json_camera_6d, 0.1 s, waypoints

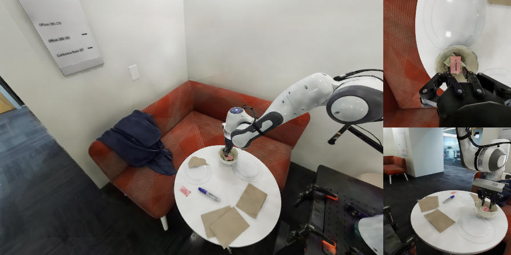R 237 167 1006, 4 74 67, -58 56 -59, 41. Camera 867, -4 -75 -66
{"arm": {"position": [0.237, 0.167, 1.006], "rotation": [0.814, 0.368, -0.450, -0.580, 0.561, -0.590], "gripper": 0.041}}

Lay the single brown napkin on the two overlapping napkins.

{"arm": {"position": [0.240, 0.148, 0.970], "rotation": [0.815, 0.356, -0.458, -0.578, 0.557, -0.596], "gripper": 0.042}}
